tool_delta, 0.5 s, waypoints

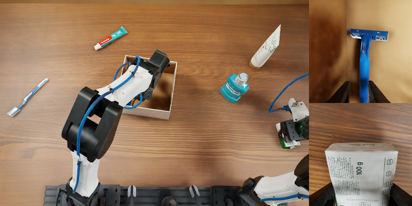R 464 895 170, -3 100 -2, 99 3 11, 51. L -84 889 326, -35 92 18, 92 37 -11, 22. Camera 927, 0 95 30, 100 0 0

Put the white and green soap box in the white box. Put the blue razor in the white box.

R540451347479523488490 L545444389484508510501
